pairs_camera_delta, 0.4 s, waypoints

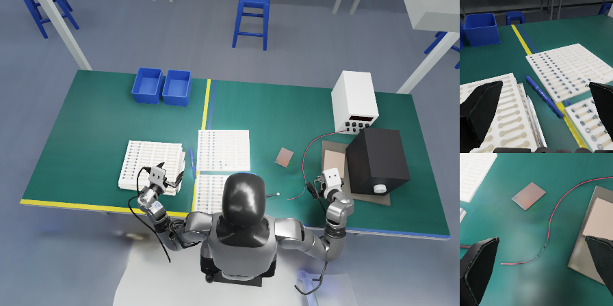R 332 104 1056, -24 -39 89, 96 -24 15, 82. L -222 61 1080, 42 -65 64, 90 38 -20, 82. Camera 1165, 2 -46 -89

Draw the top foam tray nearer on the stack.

L: position x=-15 y=+7 z=+13 rotation rx=-4.8 ry=-10.2 rz=+9.7
